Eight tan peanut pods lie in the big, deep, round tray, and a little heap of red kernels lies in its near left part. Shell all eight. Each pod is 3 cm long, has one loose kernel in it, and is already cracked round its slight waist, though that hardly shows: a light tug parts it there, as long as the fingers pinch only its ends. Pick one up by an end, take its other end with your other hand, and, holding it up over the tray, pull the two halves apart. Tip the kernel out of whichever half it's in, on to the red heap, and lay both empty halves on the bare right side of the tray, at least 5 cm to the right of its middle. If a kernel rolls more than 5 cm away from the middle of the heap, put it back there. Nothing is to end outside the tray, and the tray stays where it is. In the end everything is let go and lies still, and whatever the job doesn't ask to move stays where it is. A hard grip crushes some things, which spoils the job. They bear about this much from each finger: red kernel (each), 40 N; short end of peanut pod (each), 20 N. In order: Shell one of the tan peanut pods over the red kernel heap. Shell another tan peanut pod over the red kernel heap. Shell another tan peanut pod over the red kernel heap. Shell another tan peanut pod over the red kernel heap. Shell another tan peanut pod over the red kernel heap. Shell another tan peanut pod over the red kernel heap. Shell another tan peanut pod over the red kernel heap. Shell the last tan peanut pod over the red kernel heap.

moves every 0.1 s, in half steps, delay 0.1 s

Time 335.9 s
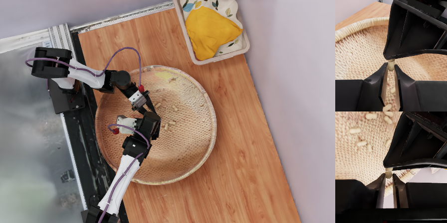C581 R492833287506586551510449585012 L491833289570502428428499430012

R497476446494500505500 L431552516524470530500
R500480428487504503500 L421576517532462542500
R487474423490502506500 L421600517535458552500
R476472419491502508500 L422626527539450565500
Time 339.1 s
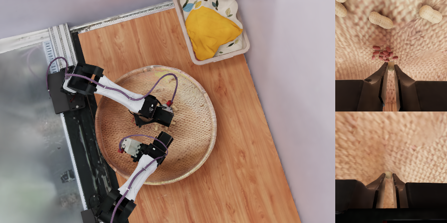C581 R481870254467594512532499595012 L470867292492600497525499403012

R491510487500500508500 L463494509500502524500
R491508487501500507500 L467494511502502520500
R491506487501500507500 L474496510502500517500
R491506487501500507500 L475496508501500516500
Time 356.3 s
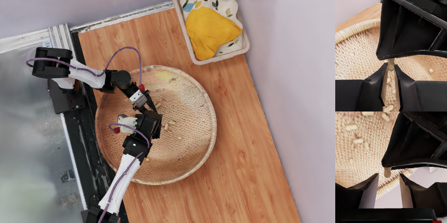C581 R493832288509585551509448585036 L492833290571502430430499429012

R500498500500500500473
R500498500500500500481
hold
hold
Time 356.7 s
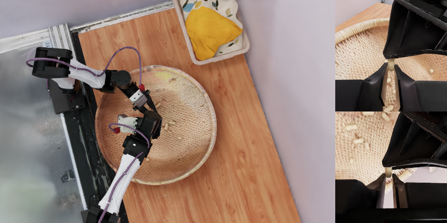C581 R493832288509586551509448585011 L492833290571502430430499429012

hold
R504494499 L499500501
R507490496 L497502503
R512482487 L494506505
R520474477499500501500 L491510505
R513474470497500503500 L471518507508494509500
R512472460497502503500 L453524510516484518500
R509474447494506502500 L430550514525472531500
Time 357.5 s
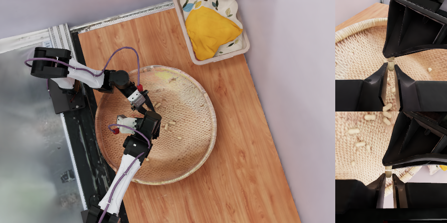C581 R492832288505586551509449585011 L490833290572503431431500428012

R508476428490510504500 L423570515533464540500
R495472419490512506500 L424598520535458552500
R485472408490514509500 L429620531539452565500
R482484398486518515500 L432630541538448570500
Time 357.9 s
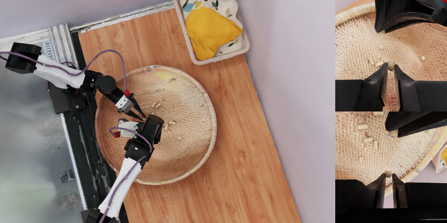C581 R492831281505588547513452587011 L477835289578517441439501420012

R481494394483520517500 L435628544538444570500
R480508397483522520500 L445612544534442569500
R479518401482524522500 L457588541530442564500
R477528411482524524500 L472566538523440559500
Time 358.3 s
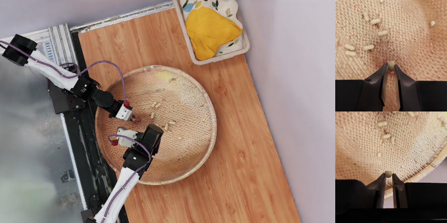C581 R491831269503591541524459588011 L466852292577552462456500410012

R478532421483524526500 L478556533519440558500
R479542431481524527500 L483550526515444559500
R480548438481526527500 L486544520511446557500
R481554445481526527500 L489532515507450553500
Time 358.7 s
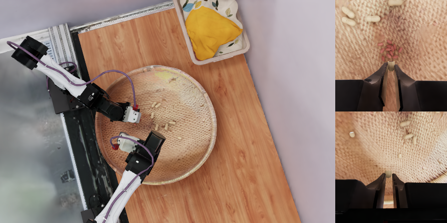C581 R489837260498595532537471588011 L463861295564576486478501403012

R482564452480526529500 L492526512506454548500
R483574456477526531500 L492518512503458546500
R484580464475526533500 L495516512502460544500
R493580477478524530500 L492512509499464541500
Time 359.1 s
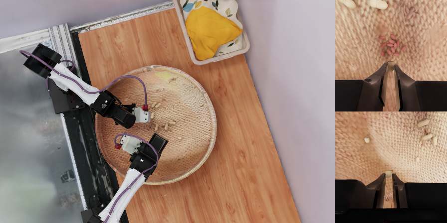C581 R487845255491597525549482585011 L462864295547588499496501400012

R501576489484522525500 L490510506498468540500
R499570490489516518500 L488508505498470540500
R495568486494510514500 L489506502496470538500
R490560482495506510500 L489506502495472539500
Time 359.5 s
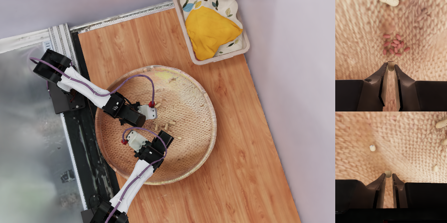C581 R488857254484597517558495582011 L463865296531595504510501400012

R491552484497504508500 L487504503494472538500
R495544488498504507500 L487504503493478541500
R495538488498504507500 L487502503493482541500
R494534487498502507500 L487502501492490545500
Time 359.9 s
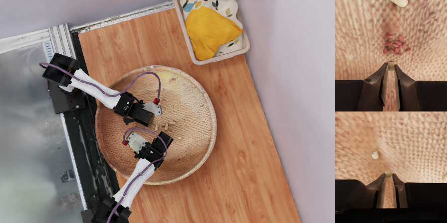C581 R487865253483597516558497581011 L463865296517599504520500402012

R494530487498502507500 L484502501493492546500
R492526485497502508500 L490502498492496548500
R491522484497502508500 L495502494492498548500
R491520484497502508500 L498500494492500548500
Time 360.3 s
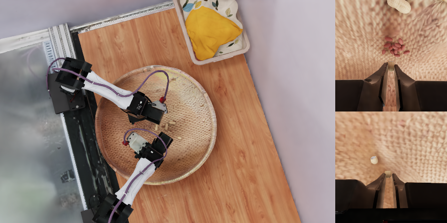C581 R487869253483597516558497581011 L465865295500600501525501403012

R493518483497502508500 L499498493492502548500
R491514484497502508500 L487496498494502538500
R491512484497502508500 L480496502496502528500
R491508484497502508500 L471494507497502521500
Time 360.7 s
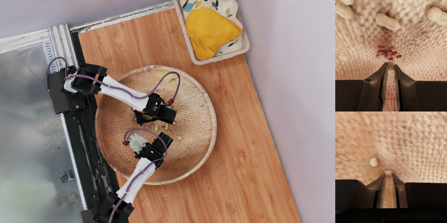C581 R487870253483597516558497581011 L469866294486599497525500403012

R491508484497502508500 L477494504499502517500
R493506483497502508500 L483496505499500514500
R493506483497502508500 L486496505501500513500
R492506485497502508500 L488498505501500510500
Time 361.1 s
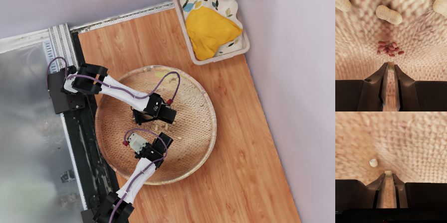C581 R487871253482597516559497581011 L467865294482598496524500403011

R494504490 L493500504501500507500
R492502491 L494502502
R493500493
R495500494
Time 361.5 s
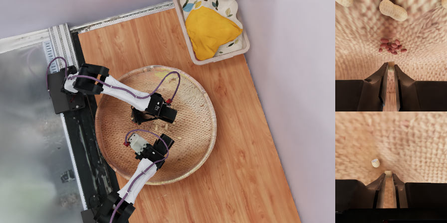C581 R486871252480597516560499580011 L466865294478597496524502403011

hold
hold
hold
hold
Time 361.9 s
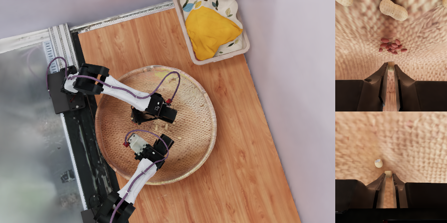C581 R486871251479597515560501580011 L466865295478597496524502403012

hold
R492484488494500502512 L516490499502510487500
R482470473490500506512 L526480499501520475500
R477436465488502505510 L558468484501532459500
R476402467493502501500 L587454468500538446500
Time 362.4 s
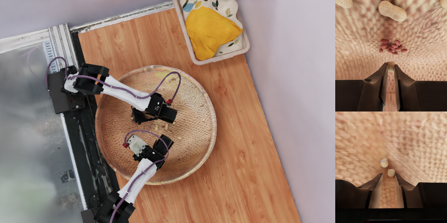C581 R484871248476597510560506580022 L467865295479598497521501402012

R480356472506502489500 L628448439498544435500
R480326475517500477500 L656450420496548429500
R479318468526496466500 L677462410496548426500
R481322461531494459500 L682486407497546430500
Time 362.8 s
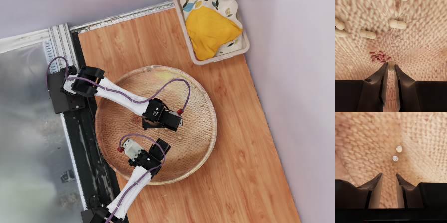C581 R481854243479597513560502580023 L483858287505600496501496400012

R507340475535490455500 L672504411500544433500
R536354492538488455500 L664504413500540433500
R587380511535490455500 L625506429498534440500
R623400521535494455500 L594508443497528449500
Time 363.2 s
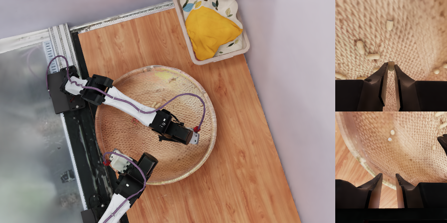C581 R480831239495595530555477581023 L505861275529595490479497402012

R655432517528500459500 L560526462498518464500
R666454521523500463500 L535550477500510476500
R649474526519500473500 L518558487502506487500
R627486526515500478500 L509556489503504492500
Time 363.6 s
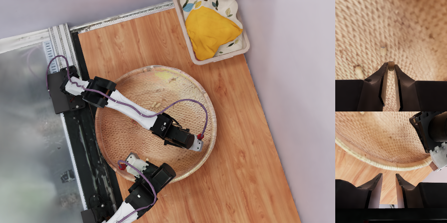C581 R500825237509592539554463575023 L511865272540591487470499405012

R582478526514496482500 L512534487502502490500
R550468526514494482500 L514514485499502487500
R530462527512494484500 L516502485499500487500
R523464525512496484500 L516500485499500487500
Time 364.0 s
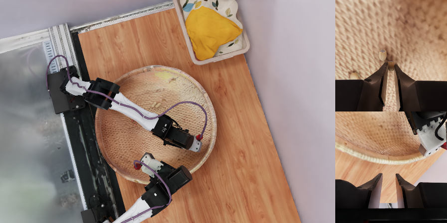C581 R510827238511591540554461575023 L511871272538592488469500405012

R523466523511498485500 L515500484499502487500
R521466521511498485500 L515500484499502487500
R519468518509498486500 L516500485497502487500
R512478513508498491500 L516500485495500488500
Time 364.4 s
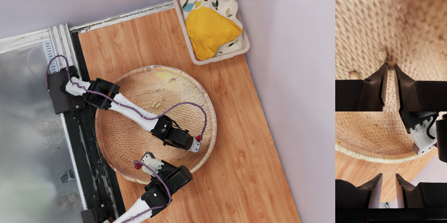C581 R512825239514589542552457574023 L511871272539591489469502405012

R504488507 L516500485494500490500
R500494503 L516500485495500491500
R497496500 L516500485495500491500
R497498497 L516500485495500491500
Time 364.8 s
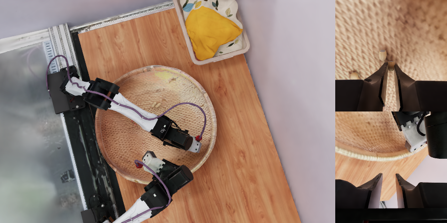C581 R513823241517588545550453573023 L511871272539591489469502405012

R497498497 L516500485495500491500
R497498497 L516500485495500491500
R496498498 L516500485495500491500
R497498497 L516500485493500493500
L516500485493500493500
R499502499 L516500485493500493500
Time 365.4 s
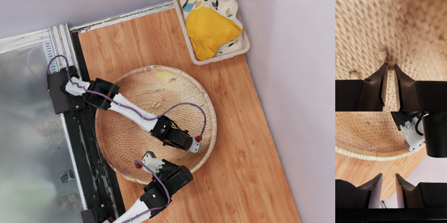C581 R513822241517588545550453573023 L511871272540591490469503405012

R497504500 L516500485493500493500
R499504499 L516500485493500493500
R499504499 L508494491496502496516
R499504499 L499488493497502500516
R497504500 L501466486496514498513
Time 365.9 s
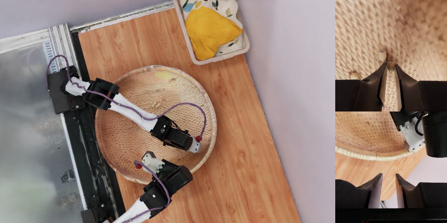C581 R513822241517587545550453573023 L511871272540591489469502405020

R499504499 L501444480495524497500
R499504499 L495428483493544495500
R499504499 L494414487489560494500
R499504499 L486408496488572492500
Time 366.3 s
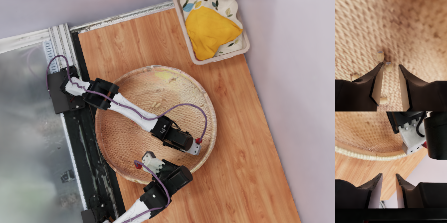C581 R513822241517587545550453573023 L511870271539591485459502409027

R499504499 L481398503485578492500
R499504499 L476404516485580489500
L466418525485580492500
R499504499 L453438528488582495500
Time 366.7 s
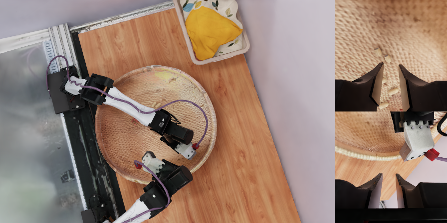C581 R513822241517587545550453573023 L510861271533589468431500428027

R499504499 L443452529489584497500
L436464533489586497500
L431470537488586495500
L431476540486586496500
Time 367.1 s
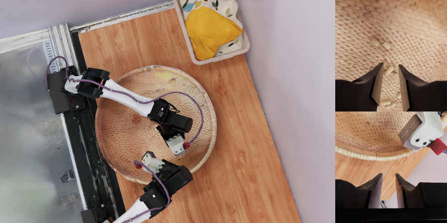C581 R513822241517588545550453573023 L504858277520588456409499458027

L431482540485584495500
L434490534485580498500
L434498532484574501500
L452498521484562501500
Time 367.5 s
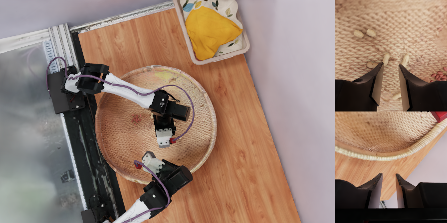C581 R513822241517588545550453573023 L498861284503586450400500494027

L464504513484550501500
L464514508487534506500
L463524504489524512500
L464518502492514515500
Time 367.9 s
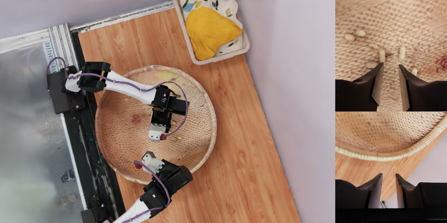C581 R513823241517588545550453573023 L496862287495585448402505517027

L469510501492506515500
L473500500491502514500
L475494499491500514500
L475494499491500514500
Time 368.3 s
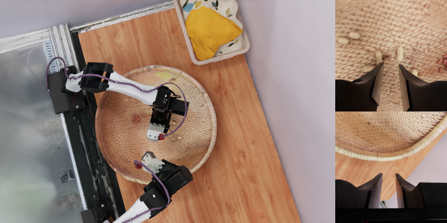C581 R513823241517588545550453573023 L495864287492585448402504521027

L475494499491500514500
L477494499492498512500
L483496499495500510500
L487496498498500507500
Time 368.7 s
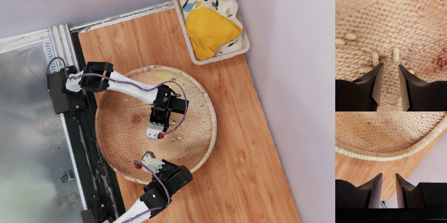C581 R513823241517588545550453573023 L493864287489583445402501521027

L493498498
hold
L504500499
L507500499
